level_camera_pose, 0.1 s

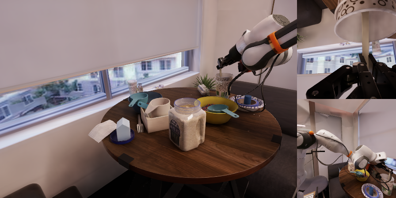R 360 221 919, -30 61 73, -93 -1 -38, 10. Camera 393, -3 38 93, 100 7 0
R590555480470561573407499462010

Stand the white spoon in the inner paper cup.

R591556479469560573408499462005
